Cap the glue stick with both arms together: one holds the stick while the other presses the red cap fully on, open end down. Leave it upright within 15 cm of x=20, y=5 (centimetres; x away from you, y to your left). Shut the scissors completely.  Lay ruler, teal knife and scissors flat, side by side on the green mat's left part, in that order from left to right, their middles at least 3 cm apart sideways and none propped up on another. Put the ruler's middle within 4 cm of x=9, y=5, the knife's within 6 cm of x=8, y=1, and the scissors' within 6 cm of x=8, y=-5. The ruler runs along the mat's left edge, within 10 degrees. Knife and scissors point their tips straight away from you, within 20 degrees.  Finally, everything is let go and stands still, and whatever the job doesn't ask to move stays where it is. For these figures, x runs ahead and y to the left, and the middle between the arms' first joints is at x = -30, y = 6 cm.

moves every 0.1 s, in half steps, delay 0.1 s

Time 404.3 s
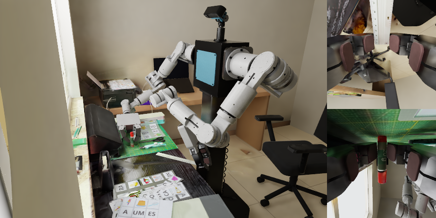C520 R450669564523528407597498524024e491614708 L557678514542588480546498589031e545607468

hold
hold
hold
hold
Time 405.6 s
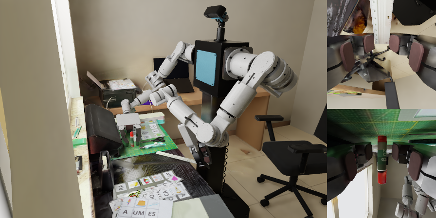C520 R450669564523528407597498524050e491614708 L556673514542589481544498590030e543606470

L467444543502478513500e490498541
R500498500 L454454568503466516500
R496494511 L448454568503464516500
R494492521 L448454568505462517500
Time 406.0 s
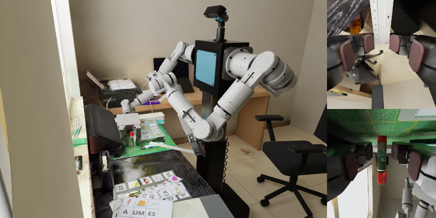C520 R451669564524528407597497524050e491614709 L548662526536593490524501597030e540603476

R491488537 L450456567505462517500e471464509
R488482551 L449456571505462515500e467456503
R484470556508500503500 L444466567503468510500
R486462557516500504500 L444478571504470508500
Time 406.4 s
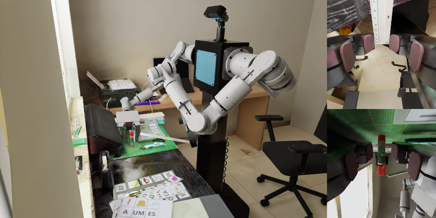C520 R449666574524530408597497524050e490609716 L537653540528596502496499600030e534596481

R488458557519500505500 L446490574502474505500e470454517
R487454555523500506500 L445500576500480500500e464442517
R488464540517500506500 L445504565498482499500
R490474526511500504500 L448502566500484500500
